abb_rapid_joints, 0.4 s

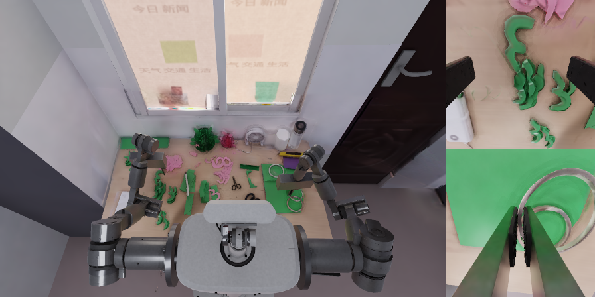R joints 140 -73 -116 -100 48 134 36, 375 -285 67, -2 3 -100, 10 -99 -3, 5. L joints -119 -87 106 -109 -13 135 -21, 479 427 95, 1 2 -100, -2 -100 -2, 94. Camera -137 15 1276, 55 3 -84, 2 -100 -3
T_ROB_R: MoveAbsJ [140.0,-72.7,-115.9,-99.9,47.8,134.0,36.0], vmax, fine, tool0;
T_ROB_R: g_MoveTo 4.8;
T_ROB_L: MoveAbsJ [-119.1,-86.8,105.7,-108.8,-13.4,135.3,-21.3], vmax, fine, tool0;
T_ROB_L: g_MoveTo 93.8;

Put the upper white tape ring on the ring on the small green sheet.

T_ROB_R: MoveAbsJ [148.4,-80.7,-119.9,-78.3,40.7,124.5,28.7], vmax, fine, tool0;
T_ROB_R: g_MoveTo 0.0;
T_ROB_L: MoveAbsJ [-118.8,-86.9,105.8,-109.2,-13.3,135.4,-21.4], vmax, fine, tool0;
